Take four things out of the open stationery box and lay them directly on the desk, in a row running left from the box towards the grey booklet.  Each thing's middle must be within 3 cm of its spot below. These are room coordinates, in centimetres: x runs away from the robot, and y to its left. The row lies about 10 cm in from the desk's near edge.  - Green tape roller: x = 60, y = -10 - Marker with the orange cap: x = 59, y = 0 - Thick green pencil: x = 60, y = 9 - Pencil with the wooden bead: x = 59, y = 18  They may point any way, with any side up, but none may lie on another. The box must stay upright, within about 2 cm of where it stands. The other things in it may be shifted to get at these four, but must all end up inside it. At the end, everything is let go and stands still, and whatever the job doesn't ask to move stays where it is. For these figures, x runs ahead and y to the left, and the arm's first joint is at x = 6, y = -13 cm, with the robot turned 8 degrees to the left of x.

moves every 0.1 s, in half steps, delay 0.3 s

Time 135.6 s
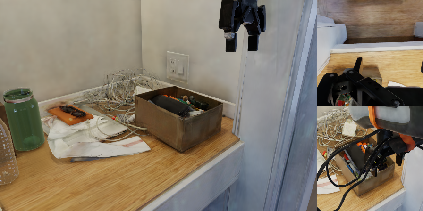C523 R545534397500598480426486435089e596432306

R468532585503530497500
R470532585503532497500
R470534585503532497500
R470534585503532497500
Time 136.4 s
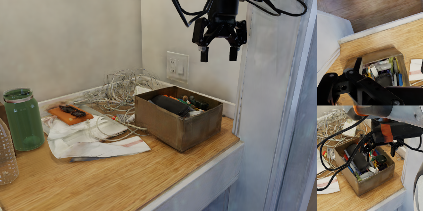C523 R538544418498599484410491457089e581436323

R471534587505532497500
R471536589505534497500
R473538588505538497500
R475540588505542497500
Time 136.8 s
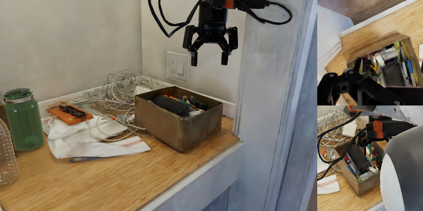C523 R534549428497599486405493470089e574440330

R480540585507548496500
R483542580507554494500
R489540570509556494500
R492538565509558494500
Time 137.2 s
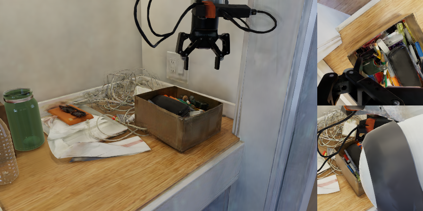C523 R530556440497599490400496492089e567446338

R496534556509558494500
R499532549509558496500
R502530543509558496500
R502528536509556494500
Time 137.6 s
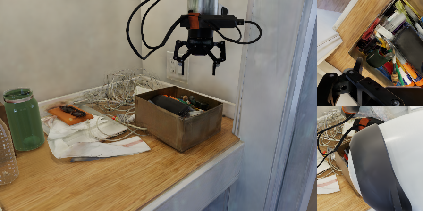C523 R530562447498600494401499516089e563450343

R505528532509556494500
R507526529511556493500
R503518522507542496500
R504516519507538496500
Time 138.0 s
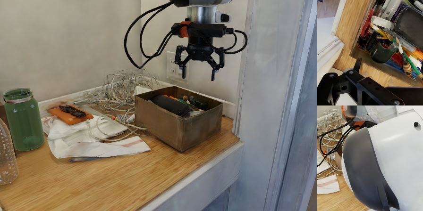C523 R532567451501600498411501545089e559453345

R504514516508538498500
R506514517508538498500
R507514513507536496500
R509516510505536497500
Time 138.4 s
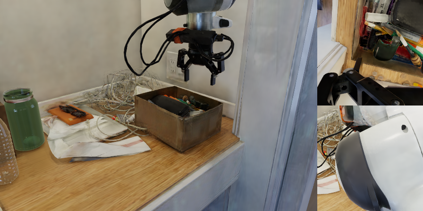C523 R534570454503600501421502562089e557455346

R508516508505536497500
R506512509506530499500
R502508508504520499500
R499504504504512501500
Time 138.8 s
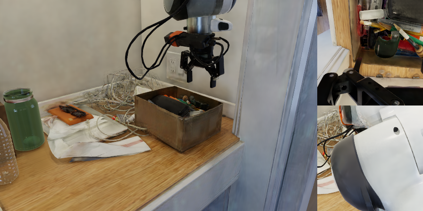C523 R535572454505600502431502573089e555456346

R497500505502508502500
R497498503
R497500503
hold
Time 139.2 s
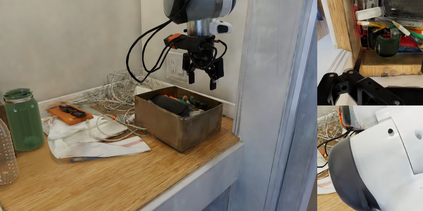C523 R536573455506600503436501577089e554457346

hold
hold
hold
hold
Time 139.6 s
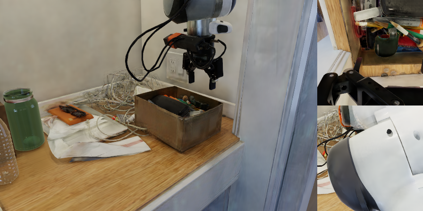C523 R535573455506600504438500579089e554457346

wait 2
R500522498500498500473
R500540498500500500473
R502546498500500500476
R501550496500498500487
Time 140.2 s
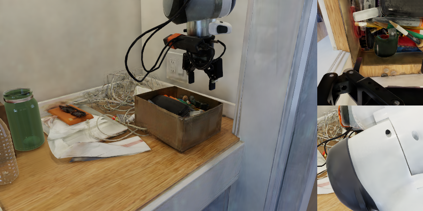C523 R536573456506600504438500579086e553458346

R499546494
R497540495
R497532495
R497526495
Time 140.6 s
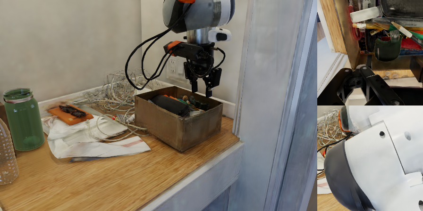C523 R536580456507600505439500579062e552460347

R497522495
R499522494
R499522494
R499522496
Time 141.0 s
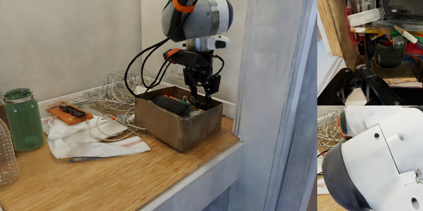C523 R536584455507600505439500579062e550462348

R499516496
R499510496
R499506496
R497502497497496505500
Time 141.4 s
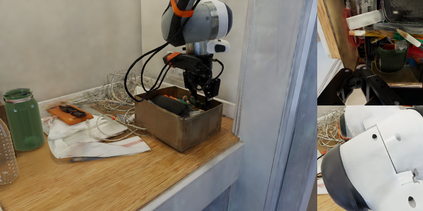C523 R536587455508600505439501579062e550463349

R497502497497496505500
R497502497497496505500
hold
hold
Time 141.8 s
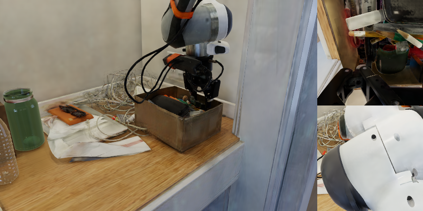C523 R536587455507600505439501579062e550463349

R498494498
R496492499
R498494498
R498496498
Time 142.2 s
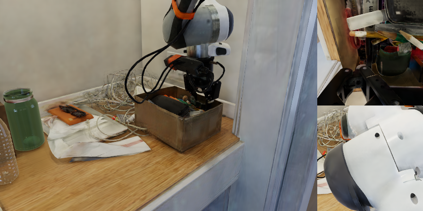C523 R536588455506600504438500578062e551463350

hold
hold
hold
hold
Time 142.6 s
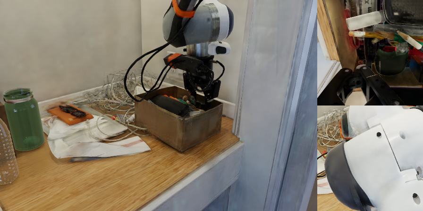C523 R536587455505600504438500578062e551463350

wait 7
R502500498500500498460
R502500498500500498460
R502500500500500500460
R502498500502500500460
R500474500502500500460
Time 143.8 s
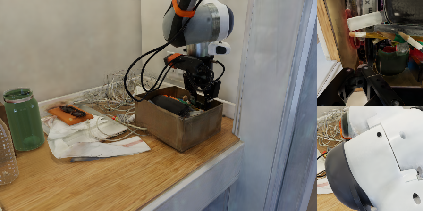C523 R536587455505600504438500578047e551463350

R502450500502500500460
R490414482500500498460
R479386462
R460380431
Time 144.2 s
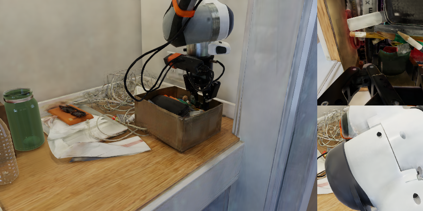C523 R535586455505600504438500578046e552461349

R444388406
R459426419
R481460443
R505486470
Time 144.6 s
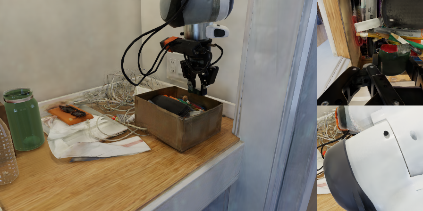C523 R530571449505600503437500578046e554455343

R518498490503504495490
R514498499
R501496504
R491494506
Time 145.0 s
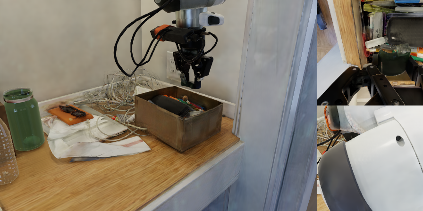C523 R528566442506600502438502578046e556449336

R489496507
R493498506
R499500504
R501500504
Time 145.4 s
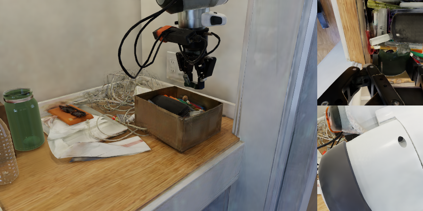C523 R528566442506600504438501579046e556449336

hold
hold
hold
hold
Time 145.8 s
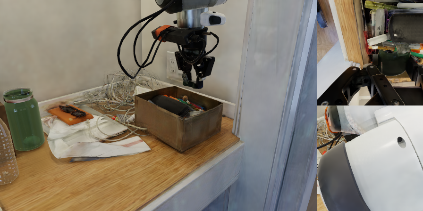C523 R527565442506600504438500579046e556449335

R487504480502500498490
R475506461503500495490
R462506441505500495490
R455506428505500495490
R456504424507500494490
R460502423507500494490
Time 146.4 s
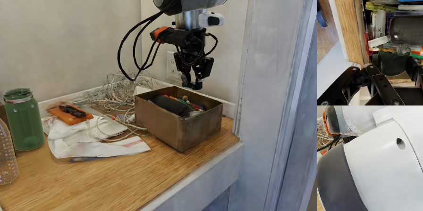C523 R524567438509599506438501578046e555448333

R462502425507502494490
R465502426505502495490
R465502428505502495490
R466500430506502492490
